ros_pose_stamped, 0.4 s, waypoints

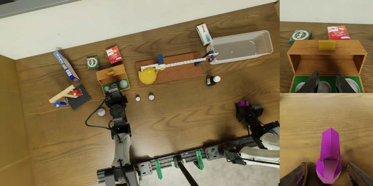R 214 -432 12, 90 -1 -44, -1 -100 0, 49. L 458 247 120, 93 6 -37, 6 -100 0, 17. Camera 330 135 935, 9 -1 -100, -22 -97 -1
right_pose: {position: {x: 0.2141, y: -0.4321, z: 0.0124}, orientation: {x: 0.850, y: -0.002, z: 0.527, w: 0.002}}
right_gripper: {position: 0.0488}
left_pose: {position: {x: 0.4577, y: 0.2470, z: 0.1203}, orientation: {x: -0.829, y: -0.025, z: -0.559, w: 0.017}}
left_gripper: {position: 0.0173}

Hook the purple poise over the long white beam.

right_pose: {position: {x: 0.2141, y: -0.4321, z: 0.0124}, orientation: {x: 0.850, y: -0.003, z: 0.527, w: 0.003}}
right_gripper: {position: 0.0000}
left_pose: {position: {x: 0.4576, y: 0.2470, z: 0.1201}, orientation: {x: -0.829, y: -0.025, z: -0.559, w: 0.017}}
left_gripper: {position: 0.0168}
